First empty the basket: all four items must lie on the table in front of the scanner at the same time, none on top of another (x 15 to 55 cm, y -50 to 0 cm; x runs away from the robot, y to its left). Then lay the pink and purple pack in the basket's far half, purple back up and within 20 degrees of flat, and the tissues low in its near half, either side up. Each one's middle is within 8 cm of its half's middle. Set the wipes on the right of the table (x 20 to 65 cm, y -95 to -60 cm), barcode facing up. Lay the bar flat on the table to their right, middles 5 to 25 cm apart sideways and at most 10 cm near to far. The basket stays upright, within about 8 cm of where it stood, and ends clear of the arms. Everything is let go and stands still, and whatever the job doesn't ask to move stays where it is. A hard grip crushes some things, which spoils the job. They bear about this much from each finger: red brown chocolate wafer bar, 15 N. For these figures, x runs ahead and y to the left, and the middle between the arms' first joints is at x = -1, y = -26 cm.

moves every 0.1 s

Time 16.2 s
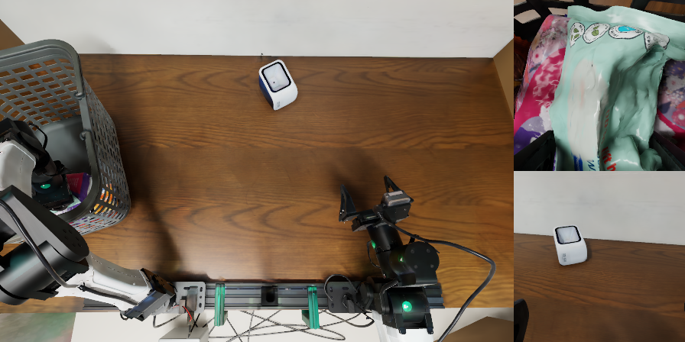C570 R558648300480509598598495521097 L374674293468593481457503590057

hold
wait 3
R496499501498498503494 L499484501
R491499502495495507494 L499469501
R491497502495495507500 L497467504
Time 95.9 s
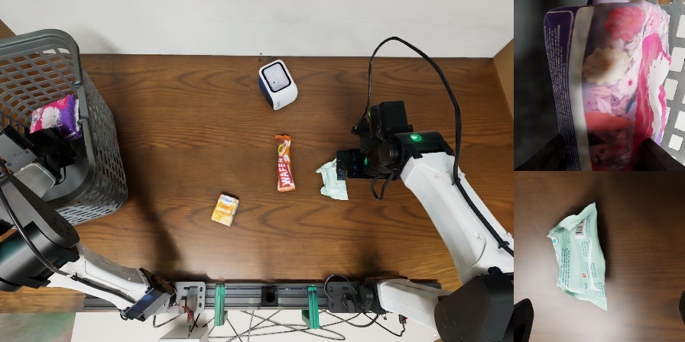C570 R560665311498598520600501503091 L365674339472562573478421558041

L500500500500500500505
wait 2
L500483499
L501465497
L502442500503499503500
L503428504505498506500
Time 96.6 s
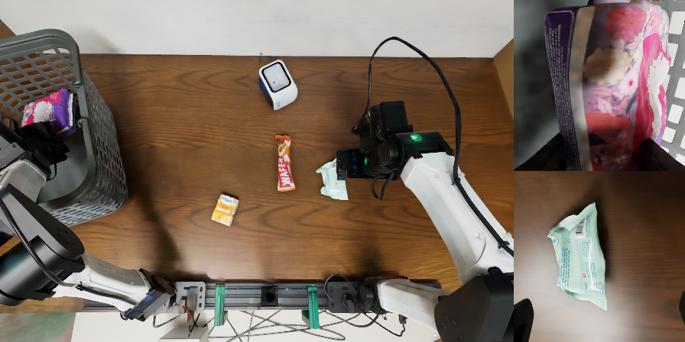C570 R560665311498598520600501503091 L366662338471561574479421557041

L508426504505497507500
L512432502505495507500
L514437499505494507500
L514440497506493506500
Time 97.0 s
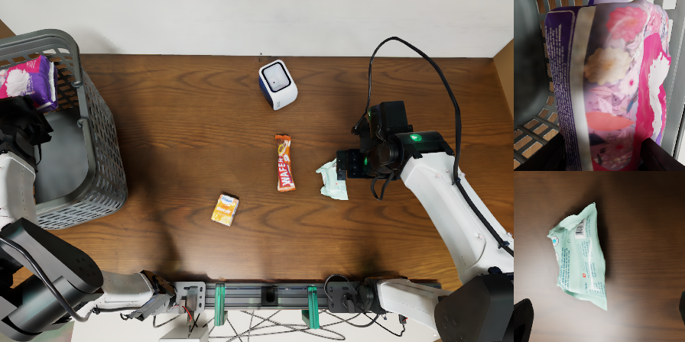C570 R560665311498598520600501503091 L371638340467553578486415551041

L517440496507494507500
L520440496509495508500
L530447497509497508500
L538454499508499507500
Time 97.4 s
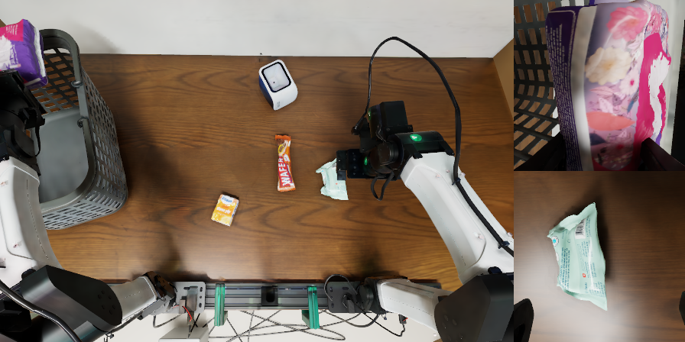C570 R560665311498598520600501503091 L383613340462537585497408539041

L540474500505501505500
L536492501502501503500
L533507501499501502500
L521519501496500500500
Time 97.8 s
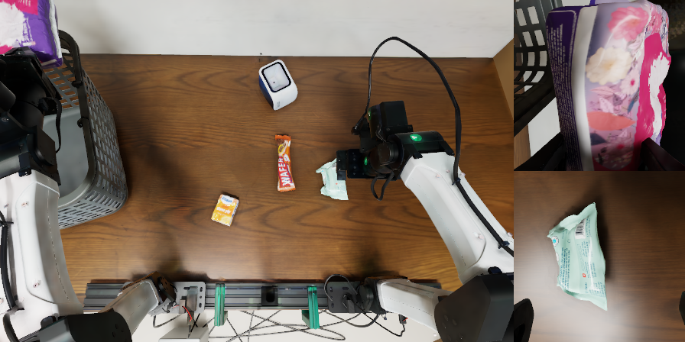C570 R560665311498598520600501503091 L399601340466527590506405531041

L522527502494500499500
L525531503494501499500
L534533503494503500500
L524530502494502500500
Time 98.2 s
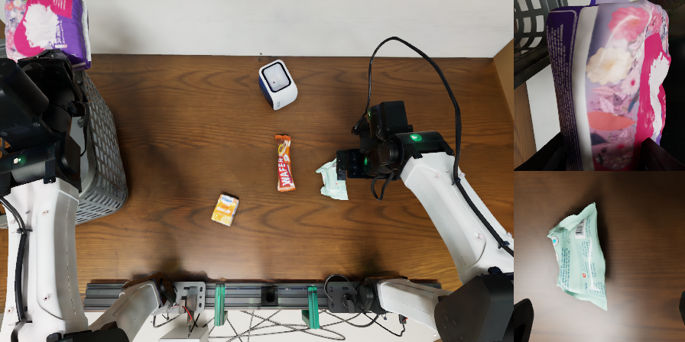C570 R560665311498598520600501503091 L410603341472527592510405531041

L522532501494502500500
L524536502493502500500
L531541502492504500500
L523537502493502500500
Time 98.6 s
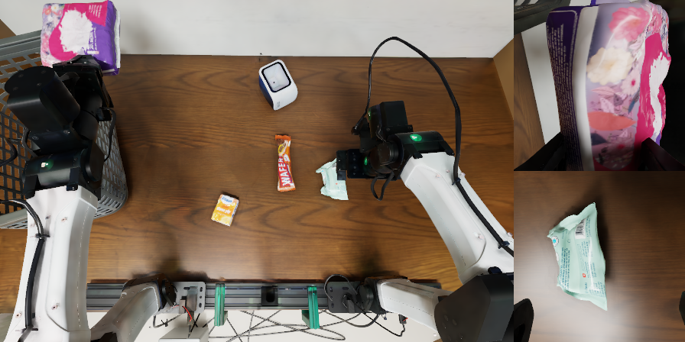C570 R560665311498598520600501503091 L422608342479528594513406531041

L520539501493501499500
L522542501493502499500
L527548501492503499500
L520544500492501499500
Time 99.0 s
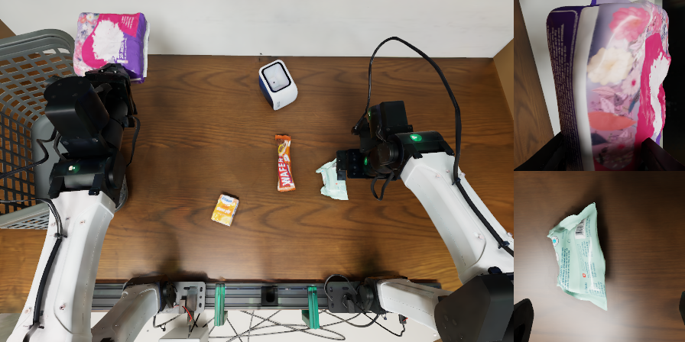C570 R560665311498598520600501503091 L431613342485529594515406532041

L518546499492501498500
L518547499493501498500
L523553498492502498500
L517548498492501498500
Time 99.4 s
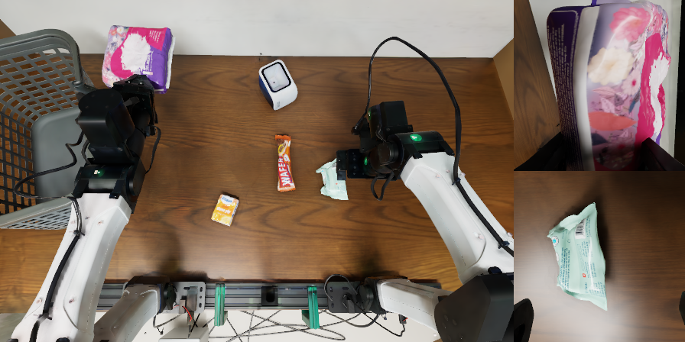C570 R560665311498598520600501503091 L441622342493532595517407532041

L515551497491501498500
L516554498491501497500
L521562497490502497500
L515558498490500498500
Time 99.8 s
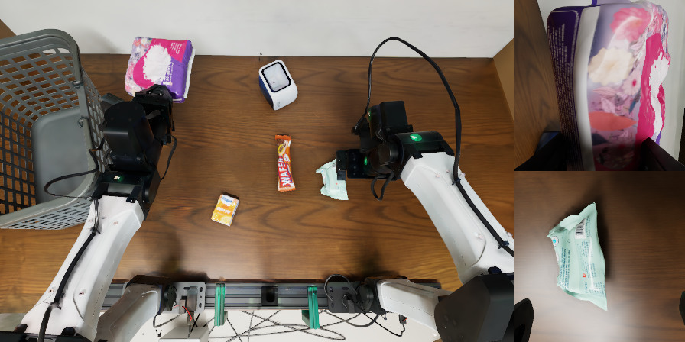C570 R560665311498598520600501503091 L449629341499532595516407532041

L513561498489500498500
L514562498489500498500
L518567497488501497500
L513562495488500498500
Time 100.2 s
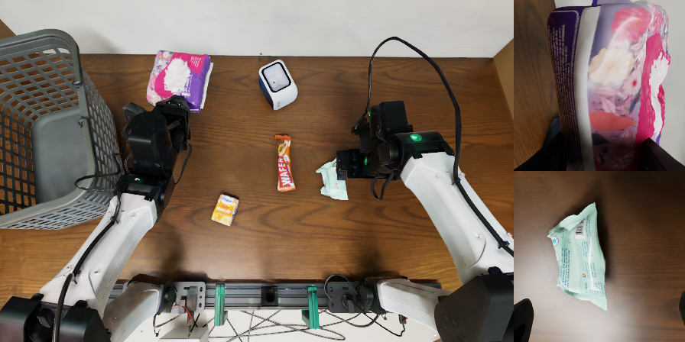C570 R560665311498598520600501503091 L456640342505535594515407534041

L511561494489500498500
L513561494490500497500
L516568494488501497500
L511564492487500498500
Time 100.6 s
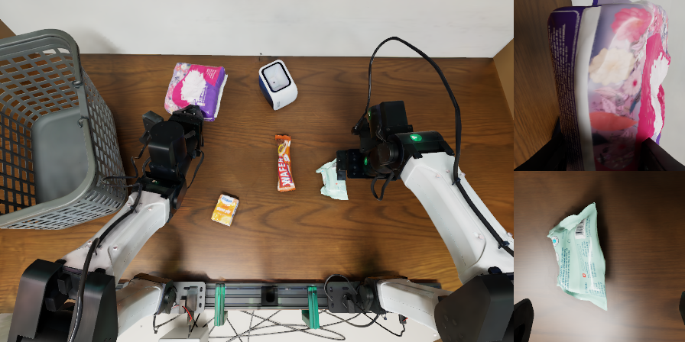C570 R560665311498598520600501503091 L462650342510537592513407535041

L510563490488500498500
L511561489489501498500
L514568487488502498500
L509563486487501499500
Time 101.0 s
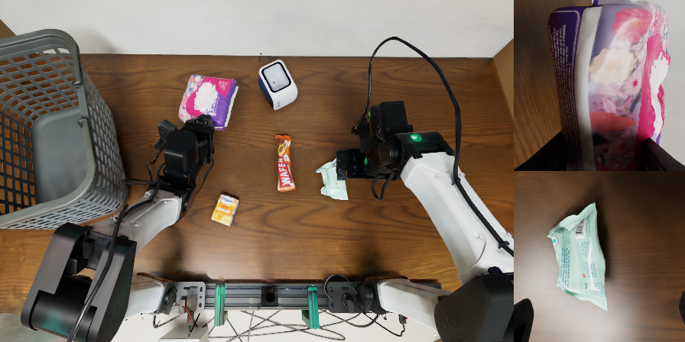C570 R560665311498598520600501503091 L468661342515539591512408538041

L506560485488500499500
L503554486490499499500
L501555486490499500500
L499554484489499500500
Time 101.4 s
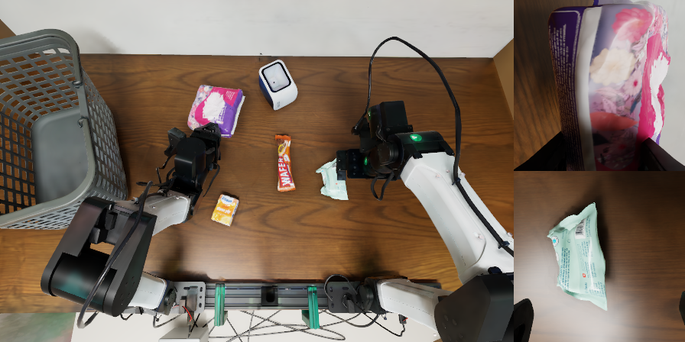C570 R560665311498598520600501503091 L471669341517540590510408539041

L497546485490499501500
L496542486490499501500
L495540487491499501500
L495540486491499502500
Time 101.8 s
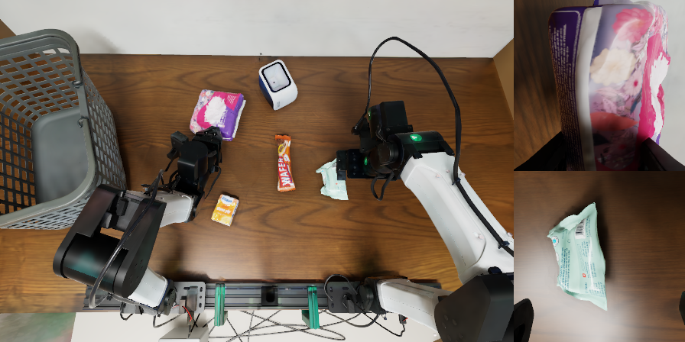C570 R560665311498598520600501503091 L471673341518541590509409539041

L494540485491498502500
L494539485491498502500
L494539486491499502500
L494538486491499502500
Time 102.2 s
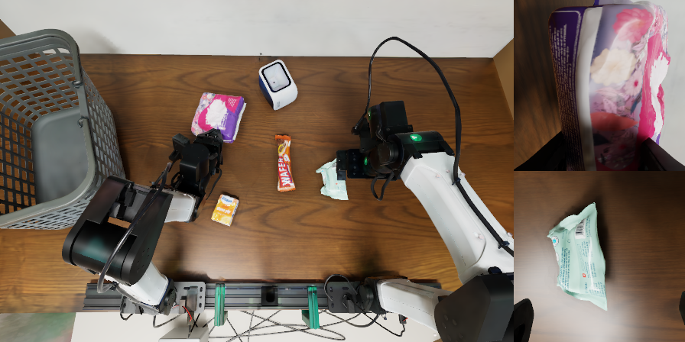C570 R560665311498598520600501503091 L471677341518541590509409540041

L494534485491499502500
L493531485491498502500
L493529486492498502500
L493529486492498502500
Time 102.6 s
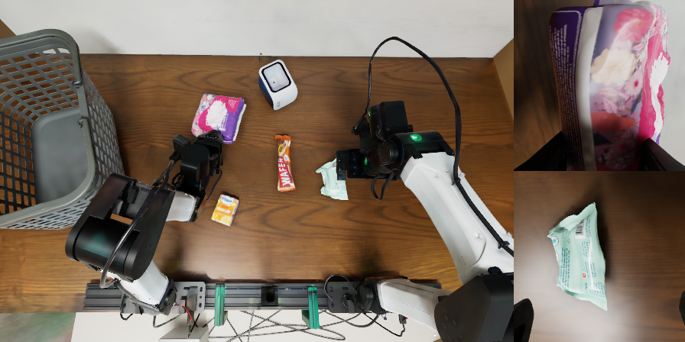C570 R560665311498598520600501503091 L471678341518541589509409540041

L494529486492499502500
L495524488493499502500
L497512494496499501500
L498504498
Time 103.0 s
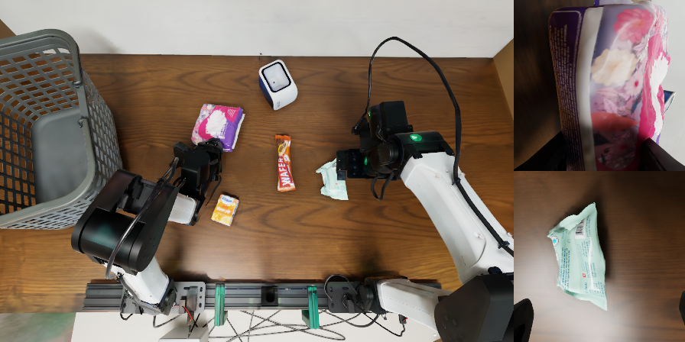C570 R560665311498598520600501503091 L470684337517547587510412546041

L498503499
L498503499
L498503499
L499502499
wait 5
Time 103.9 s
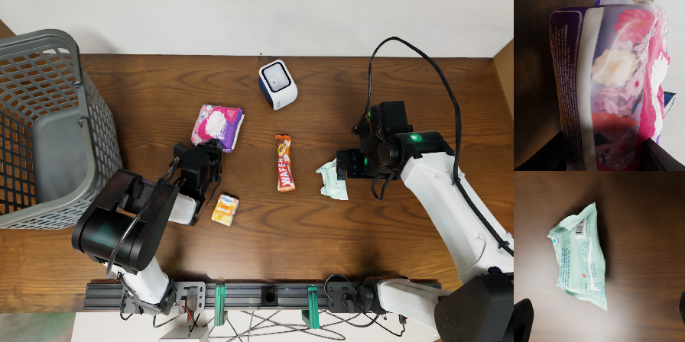C570 R560665311498598520600501503091 L470685337516547587510412546041

hold
L500500500500500500535
L500500500500500500535
L500500500500500500518
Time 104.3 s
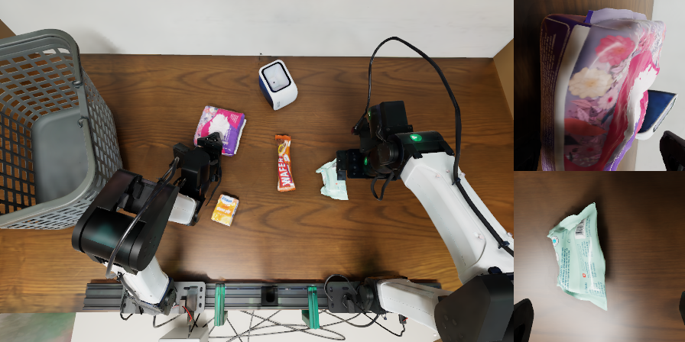C570 R560665311498598520600501503091 L470685337516548586510412546075

hold
hold
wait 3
L499503493
L498507487
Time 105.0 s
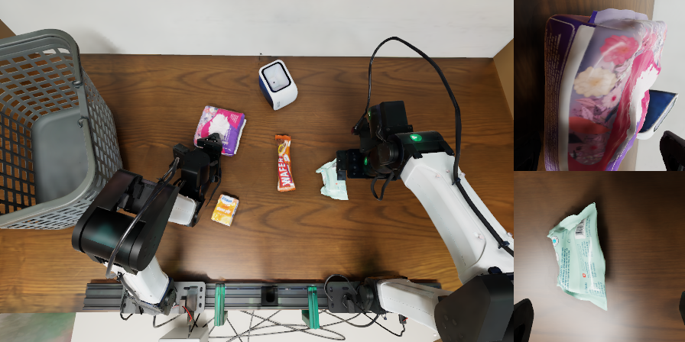C570 R560665311498598520600501503091 L470685336516547587511412546075

L497507481
L496505480
L496502482499499500500
L498497489
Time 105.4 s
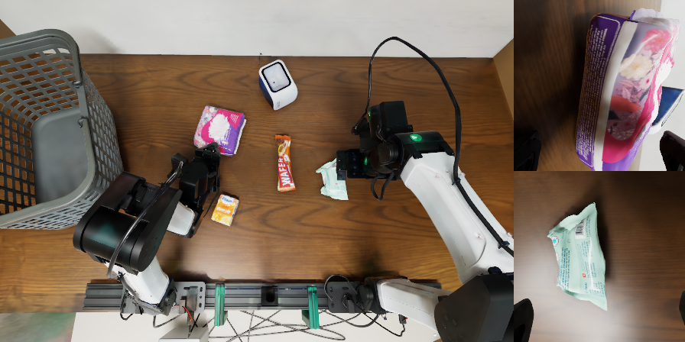C570 R560665311498598520600501503091 L469687330516548586511412547075

L498497489
L498497490
L498497490
L498497490
